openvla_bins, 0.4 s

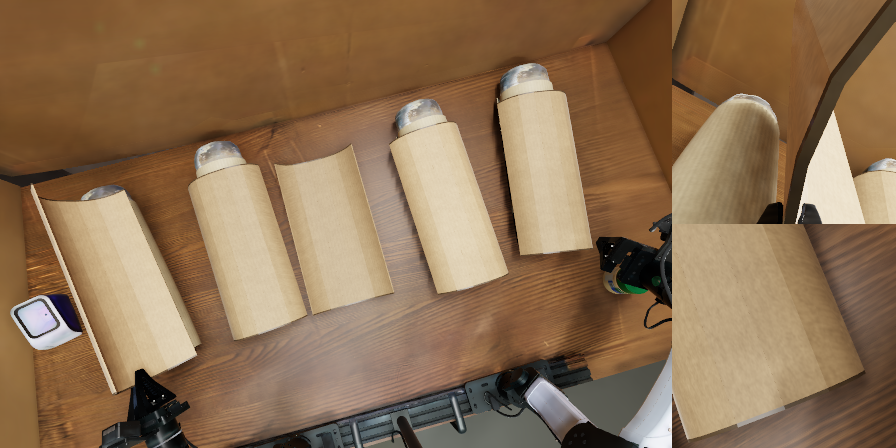R 547 49 799, 0 -39 92, 95 29 12, 85. L -349 275 746, -47 -87 14, 80 -49 -34, 2. Camera 1034, 0 -16 -99

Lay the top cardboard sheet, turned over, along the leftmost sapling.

168 153 131 124 141 134 240 126 128 128 87 45 139 0
